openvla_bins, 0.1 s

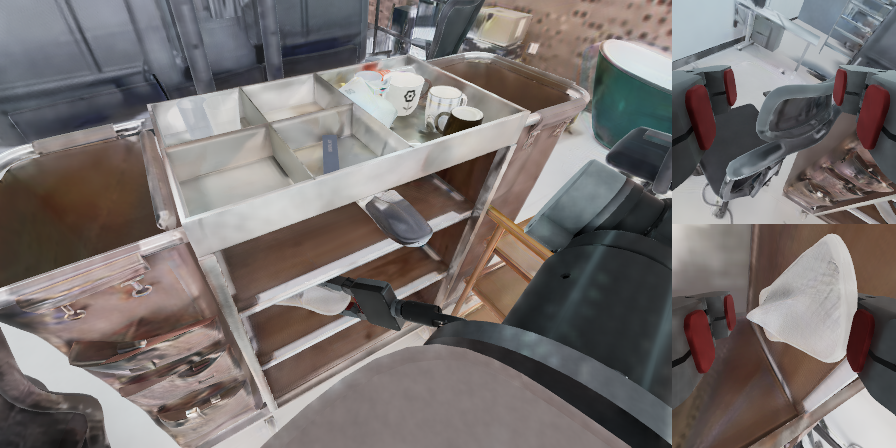R -28 217 1010, -69 1 73, 42 82 38, 106. L -594 300 37, -66 -23 71, 58 -76 30, 106. Base. Head -45 45. Camera 787, 1 -71 -71

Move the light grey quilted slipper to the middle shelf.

130 131 127 120 134 122 254 128 128 128 128 128 128 255 128 128 128 128 128
